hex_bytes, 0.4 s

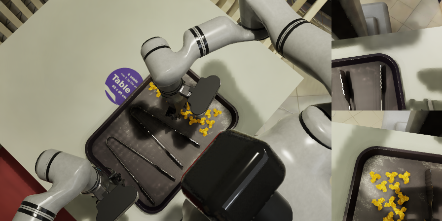R 42 924 174, 17 98 -12, -54 -1 -84, 28. L -135 906 -48, 15 98 -16, -77 1 -64, 24. Camera 1017, 0 98 18, 100 0 0

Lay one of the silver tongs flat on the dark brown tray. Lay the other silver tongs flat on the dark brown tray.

8805A171280080080092685E91D73F7FE7FD7FDA26
